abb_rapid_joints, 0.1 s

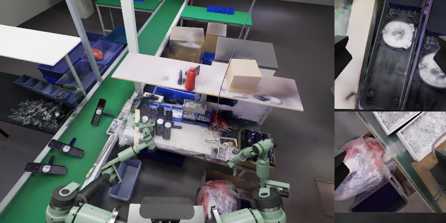R joints 124 -60 -72 -118 44 139 -17, 407 -457 124, 27 0 -96, 62 -77 17, 75. L joints 38 98 -47 -68 17 85 -73, 720 190 106, 80 19 -57, 23 -97 1, 73. Camera -108 5 1244, 63 0 -77, 2 -100 2
T_ROB_R: MoveAbsJ [124.4,-60.0,-71.6,-117.9,44.2,139.2,-16.7], vmax, fine, tool0;
T_ROB_R: g_MoveTo 75.4;
T_ROB_L: MoveAbsJ [37.8,97.8,-46.7,-67.7,16.8,84.6,-73.0], vmax, fine, tool0;
T_ROB_L: g_MoveTo 73.5;

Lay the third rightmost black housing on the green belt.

T_ROB_L: MoveAbsJ [32.4,101.8,-37.8,-61.3,9.1,76.8,-73.0], vmax, fine, tool0;
T_ROB_L: g_MoveTo 75.3;
